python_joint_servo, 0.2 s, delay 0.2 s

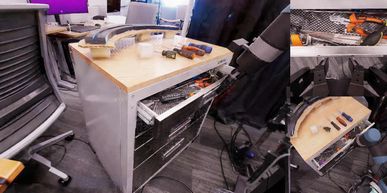R joints -192 -90 151 -171 -86 -12, 389 74 -67, 35 1 -94, 2 -100 0, 42. Camera 243 613 186, 60 -57 -56, -65 -76 8
arm.servo_j([-3.350, -1.569, 2.641, -2.988, -1.495, -0.214])
arm.gripper.move(0.042)

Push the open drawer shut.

arm.servo_j([-3.337, -1.477, 2.605, -3.111, -1.487, -0.195])
